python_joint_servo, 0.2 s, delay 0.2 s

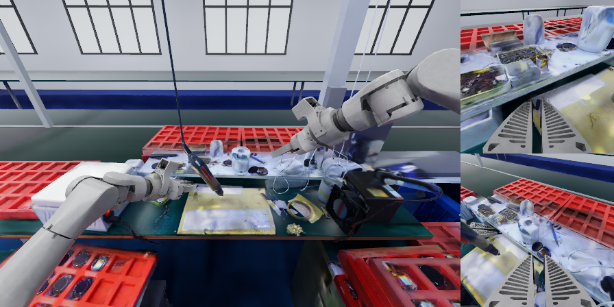R joints 14 -70 -44 -119 114 -66 -28, 589 -138 216, 58 40 -71, 57 -82 0, 19. L joints 41 39 7 -114 -32 55 -16, 649 181 28, 72 -41 -56, -51 -86 -3, 15. Base. Camera 42 23 539, 86 0 -51, 0 -100 0
right.servo_j([0.251, -1.215, -0.776, -2.083, 1.984, -1.147, -0.486])
right.gripper.move(0.019)
left.servo_j([0.716, 0.685, 0.124, -1.982, -0.560, 0.966, -0.284])
left.gripper.move(0.015)
base.move(0.000, 0.000, 0.000)

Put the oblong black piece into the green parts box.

right.gripper.move(0.020)
left.servo_j([0.694, 0.670, 0.156, -1.942, -0.543, 0.940, -0.284])
